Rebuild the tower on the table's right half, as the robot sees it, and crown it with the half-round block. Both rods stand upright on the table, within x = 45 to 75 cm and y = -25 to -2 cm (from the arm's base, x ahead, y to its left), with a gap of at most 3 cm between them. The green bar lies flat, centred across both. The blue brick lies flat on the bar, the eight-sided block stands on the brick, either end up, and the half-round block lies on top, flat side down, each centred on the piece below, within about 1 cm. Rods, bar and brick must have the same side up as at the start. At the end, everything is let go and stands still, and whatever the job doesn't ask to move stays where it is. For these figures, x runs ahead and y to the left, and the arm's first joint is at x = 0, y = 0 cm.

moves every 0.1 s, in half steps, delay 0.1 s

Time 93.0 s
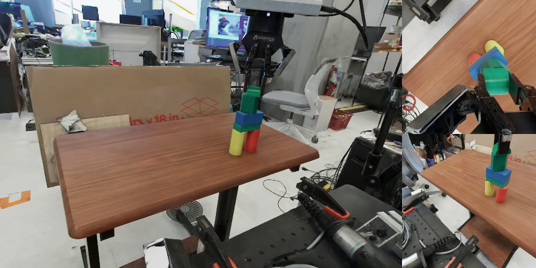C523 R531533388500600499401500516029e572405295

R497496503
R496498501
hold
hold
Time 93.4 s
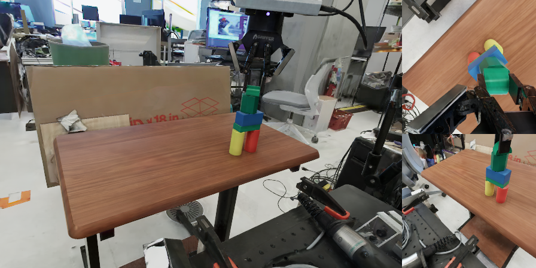C523 R531533389499600500401500516029e572406295

hold
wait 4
R502498500500500498540
R502498500500500498540
R502466500500500498540
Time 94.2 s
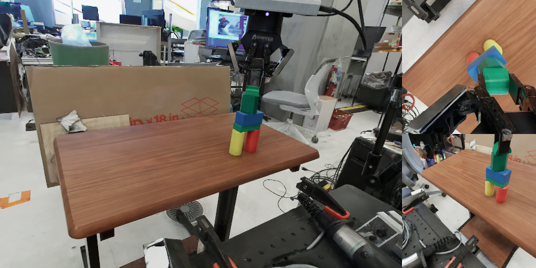C523 R531533389499600500401500516033e572406295

R501436498500500498540
R497404468500500500538
R493382436500500500530
R495404435502500500521
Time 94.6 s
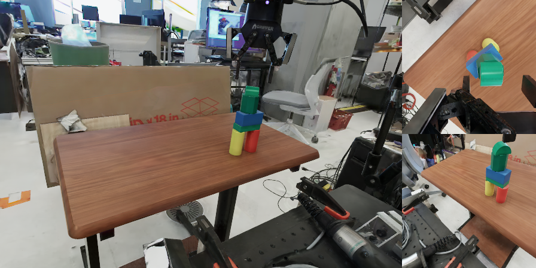C523 R530526389500600499401500515067e573405293

R500436447502502500513
R505472462
R510498473
R510506479
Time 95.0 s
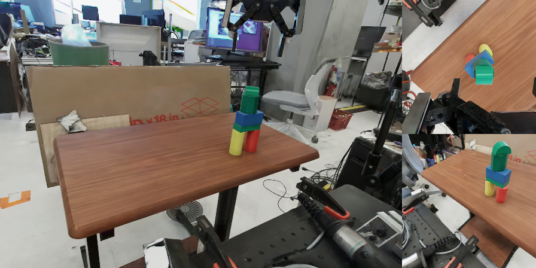C523 R528516384500600499401500514084e576402284

R509504484
R507500488
R504494493
R503494495
